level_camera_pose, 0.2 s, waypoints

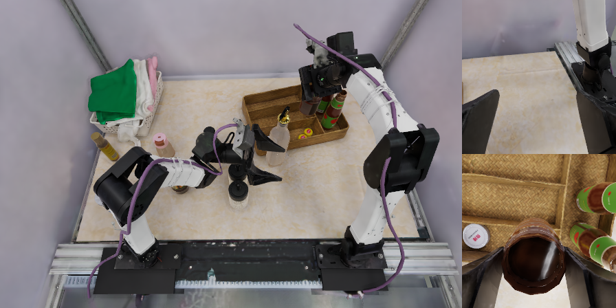R 248 658 588, -19 80 58, 95 0 30, 62. L 109 640 326, 97 -16 -18, -18 -1 -98, 88. Camera 860, -3 87 49, 100 4 0
R562665397481580558595500530062 L527660332597484482482499402088

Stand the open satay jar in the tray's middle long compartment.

R559671410488579560598500520043 L527660332597484483482499402088
